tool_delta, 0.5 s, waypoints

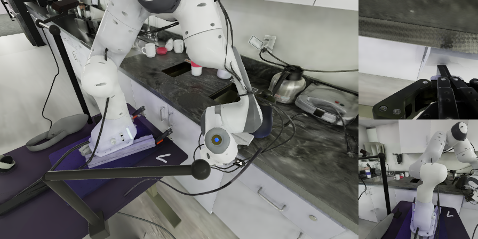R 226 634 446, 37 84 41, 77 -3 -63, 0. Camera 549, 0 67 75, 100 0 0

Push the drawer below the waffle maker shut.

R534509508499509500500
